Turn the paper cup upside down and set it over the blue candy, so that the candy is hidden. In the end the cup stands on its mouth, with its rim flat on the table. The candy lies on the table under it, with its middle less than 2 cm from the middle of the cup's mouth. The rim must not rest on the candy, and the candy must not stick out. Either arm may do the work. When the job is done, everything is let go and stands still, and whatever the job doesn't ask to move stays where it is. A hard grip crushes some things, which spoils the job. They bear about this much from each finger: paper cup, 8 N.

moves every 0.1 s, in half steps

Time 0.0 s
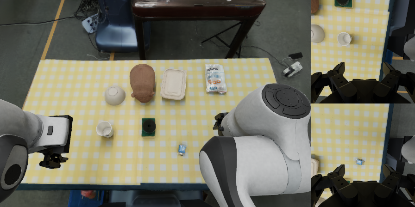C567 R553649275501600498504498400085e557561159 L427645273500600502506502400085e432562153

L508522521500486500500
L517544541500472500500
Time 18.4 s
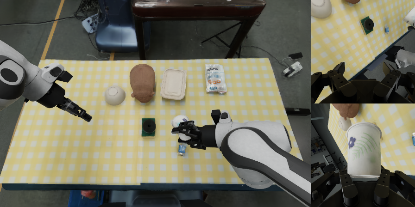C567 R521666284422561514546571446050e601569180 L434649296540589478579455458085e431554199

R561518469394566512500 L442482411533492564500
R548520479402562510500 L449484419532494558500
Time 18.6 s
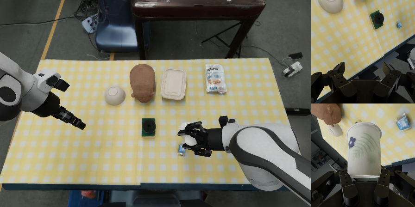C567 R526668280422561510533555423050e595566177 L429647290525596486585471455085e436554186

R539516487407558509500 L455486424529494553500
R528514496417552507500 L464490440525494543500
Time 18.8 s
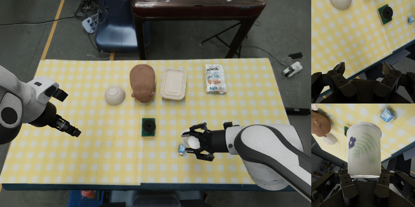C567 R528669278422562507519536409050e591564177 L426646285513599492587484454085e441555176

R521514503425546505500 L472494452522494538500
R513512509438538503500 L482498471516492525500
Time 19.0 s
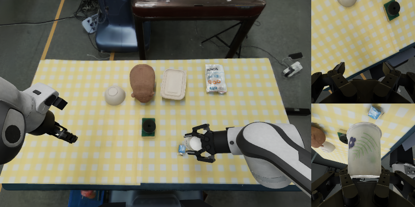C567 R530671277421562505509518402050e589562179 L424645281505600497588494453085e444557168

R507510512449530501500 L491500486510492515500
R504504514465520501500 L496502498505494508500
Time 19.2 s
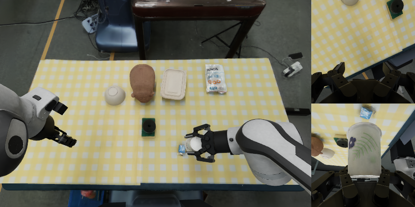C567 R530672277421562503502506400050e586561181 L423645279502600499588498453085e446559164

R502500515479512501500 L497502507503494505500
R503494517491508501500 L498502508502494503500
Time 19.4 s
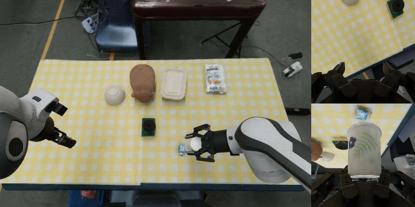C567 R531673277422562501500502400050e585560182 L423645279501600499589498453085e446559164

R501492516497506502500 L499502510502494503500
R501490516 L500502507502494503500
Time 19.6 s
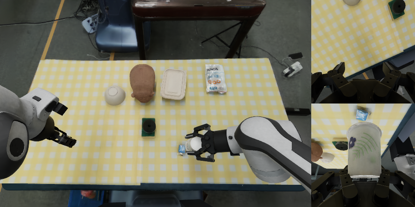C567 R531673277422562501499501400050e585560183 L423645279501600500589499455085e446559164

R500490514 L500502507
R501492513 L500502504
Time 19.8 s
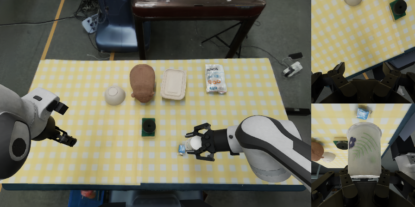C567 R530672278421562502498501400050e584559183 L423645280500600500590500456085e446559164

R501496509e483492511
R500500504
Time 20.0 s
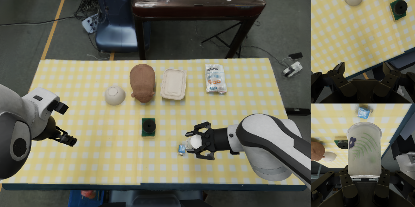C567 R530671279421561503497500400050e583559183 L423645280500600500590501456085e446559164

hold
R502504499
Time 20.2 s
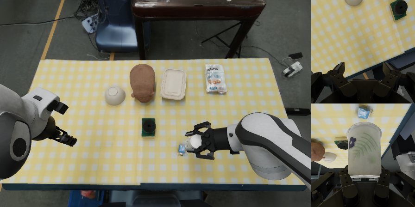C567 R531671279421562502497499400050e582559184 L423645280500600500590501456085e446559164

hold
hold
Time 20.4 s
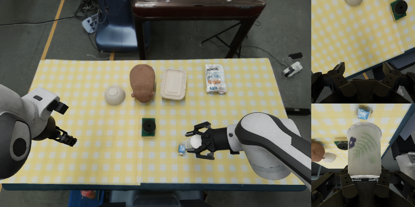C567 R531672279422562502497499400050e582558184 L423645280500600500590500456085e446559164

hold
hold
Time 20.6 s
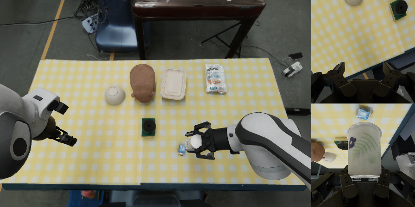C567 R531672279421562502497500400050e582558184 L423645280500600500590500456085e446559164

hold
hold
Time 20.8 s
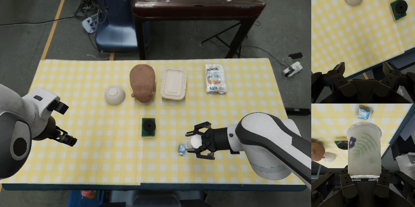C567 R531672279421562502497500400050e582558184 L423645280500600500590500456085e446559164

R488510500
R478524502
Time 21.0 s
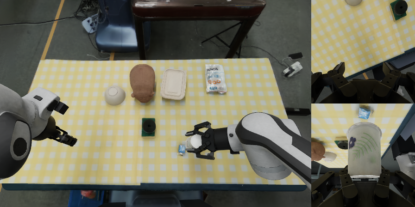C567 R530671279421561503497501400050e582558185 L423645280500600500590500456085e446559164

R466550502
R458574501
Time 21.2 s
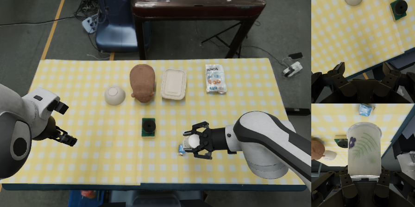C567 R528673280419559503497501400050e581558188 L423645280500600500590500456085e446559164

R462598500497500495500
R471612499496498490500
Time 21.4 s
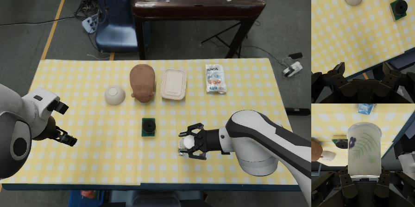C567 R524678279418558503496501400050e578557195 L423645280500600500590500456085e446559164

R487614501496498490500
R499608506497498488500
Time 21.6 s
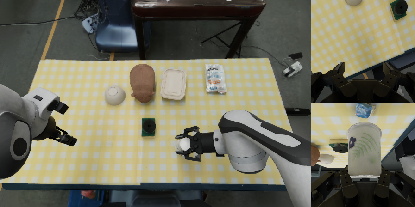C567 R522685279418558504496500400050e571556203 L423645280500600500590500456085e446559164

R505592508498496489500
R511578510498496489500
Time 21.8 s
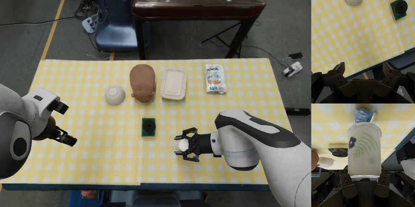C567 R521691279419558504495500400050e561556211 L423645280500600500590500456085e446559164

R511564507498496489500e382520579
R510554505498496489500
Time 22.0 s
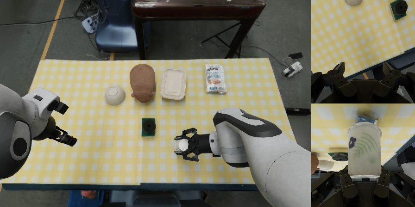C567 R522695280420559504496501400050e553557217 L423645280500600500590500456085e446559164

R506544501497496492500
R504536500497498495500
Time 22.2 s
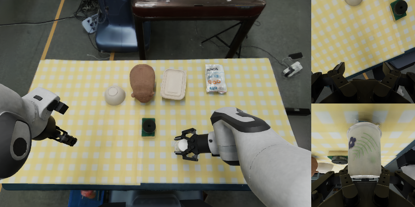C567 R522698280420560503497501400050e548558220 L423645280500600500590500456085e446559164

R504532500
R506530498
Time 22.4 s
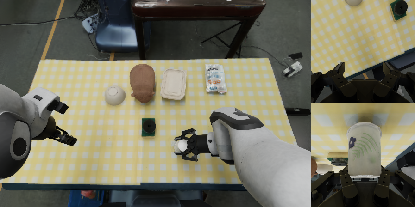C567 R522700280421561503496501400050e545559222 L423645280500600500590500456085e446559164

R504528500
R504526500
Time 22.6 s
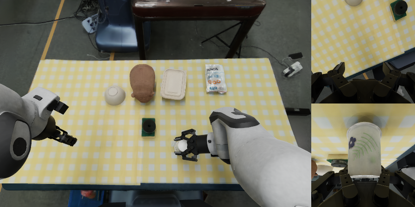C567 R522701280421561503496501400050e543560224 L423645280500600500590500456085e446559164

R504524500
R504522500
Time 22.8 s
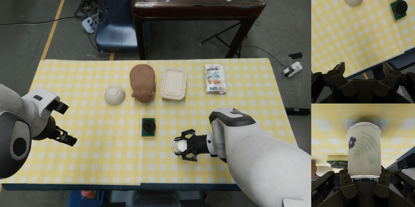C567 R522703280421561503496500400050e541561225 L423645280500600500590500456085e446559164

R504518500
R504514500
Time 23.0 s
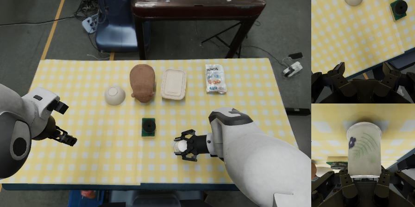C567 R522704280421561503497500400050e540562226 L423645280500600500590500456085e446559164

R502510499
R502508499
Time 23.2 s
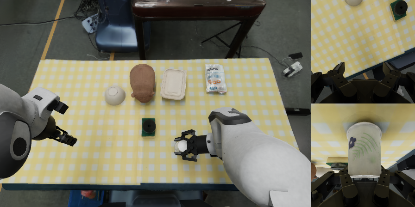C567 R523704280421561503497500400050e539562227 L423645280500600500590500456085e446559164

R502506499
R502504499
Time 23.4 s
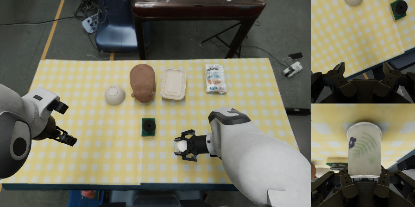C567 R523704280421561503497500400050e539563227 L423645280500600500590500456085e446559164

R502504499
hold
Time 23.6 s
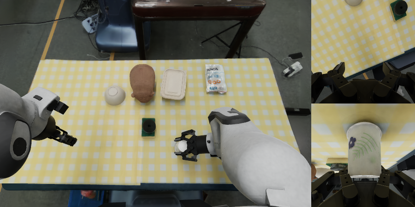C567 R523705280421562502497500400050e539563227 L423645280500600500590500456085e446559164

hold
hold
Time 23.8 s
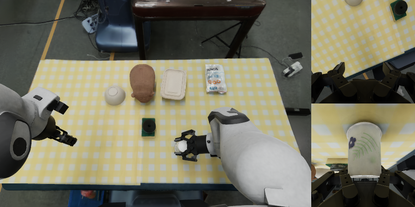C567 R523705280421562502497500400050e539563228 L423645280500600500590500456085e446559164

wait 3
R501502497
R500506496
R501508494
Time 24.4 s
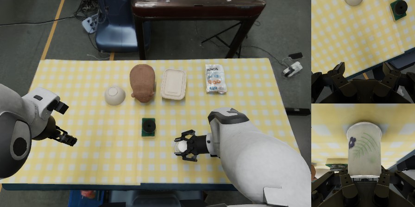C567 R523705279421562502497499400050e538563228 L423645280500600500590500456085e446559164

R501510497
R501510497
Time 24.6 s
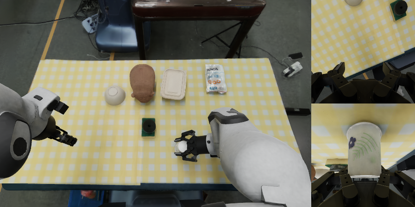C567 R523705279421561502497499400050e538563228 L423645280500600500590500456085e446559164

R502510499
R501510497502498499536
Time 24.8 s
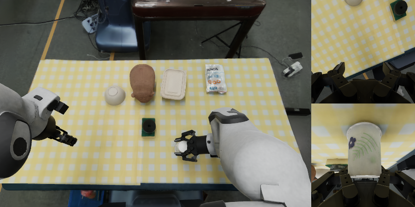C567 R523705279421561502496499400051e538564229 L423645280500600500590500456085e446559164

R501510497502498499536
R501508497502498499532
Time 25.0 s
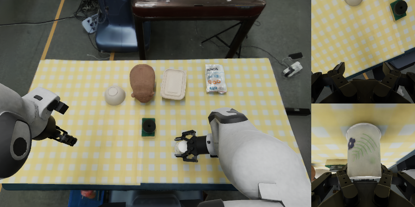C567 R523706279421561502497499400065e538564229 L423645280500600500590500456085e446559164

R500506500502498499524
R501502502502500499515
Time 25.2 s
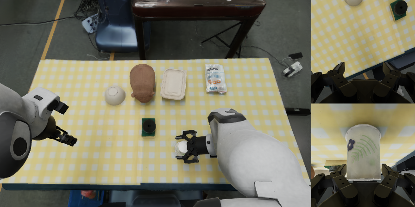C567 R523707279421562502497499400082e537564229 L423645280500600500590500456085e446559164

R501500502502500499507
hold
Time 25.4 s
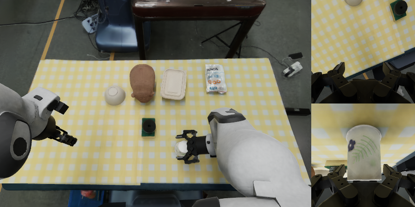C567 R523707279421562502497499400085e537564230 L423645280500600500590500456085e446559164

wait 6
R503492501
R504484500
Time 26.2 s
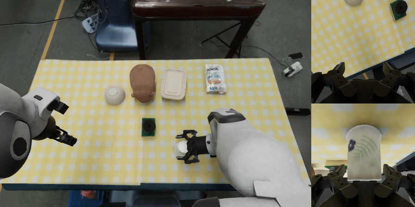C567 R523707279421562502497499400085e537564230 L423645280500600500590500456085e446559164

R510468501
R513454499
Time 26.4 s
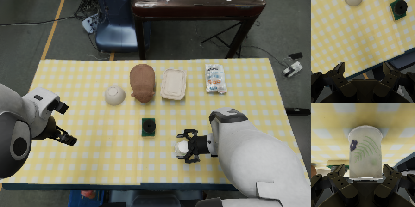C567 R524706280422562503497500400085e538564229 L423645280500600500590500456085e446559164

R517430494
R518412491
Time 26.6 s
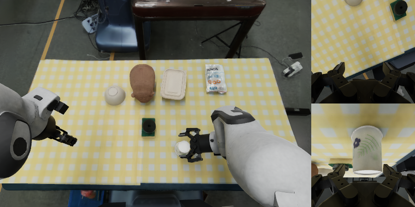C567 R527702281423564502498501400085e542561225 L423645280500600500590500456085e446559164

R518394487
R516384485500502507500
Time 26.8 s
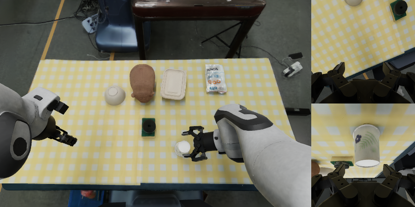C567 R530697281424566500499499400085e552558218 L423645280500600500590500456085e446559164

R509382485500504512500
R506386487503506512500
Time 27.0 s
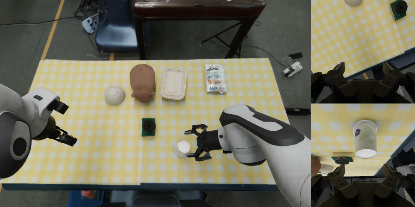C567 R532689280424565499499498400085e566556208 L423645280500600500590500456085e446559164

R504406488504506510500
R503428489504504507500
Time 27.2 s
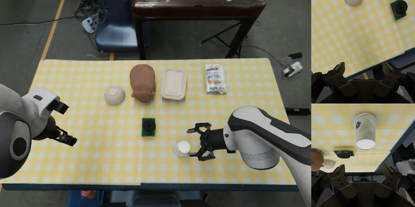C567 R533683280422562501498500400085e575556199 L423645280500600500590500456085e446559164

R499456487e547510428
R496480486
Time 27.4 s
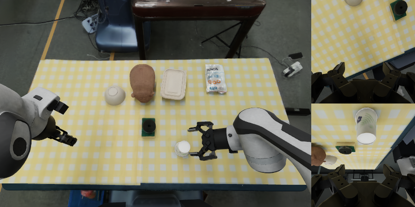C567 R533679281420560503497501400085e578557194 L423645280500600500590500456085e446559164

R498494485
R498502485
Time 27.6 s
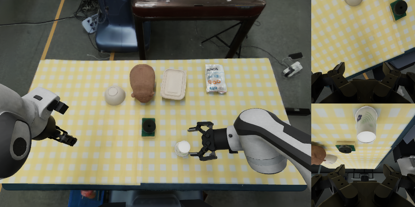C567 R532678280420560503497502400085e579557194 L423645280500600500590500456085e446559164

R499502487
R500502488
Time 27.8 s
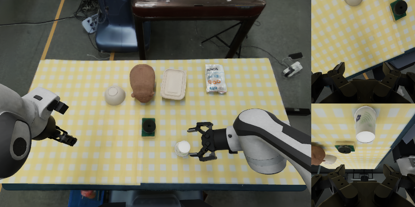C567 R532679280421561502498501400085e579557193 L423645280500600500590500456085e446559164

R501500490
R501498494
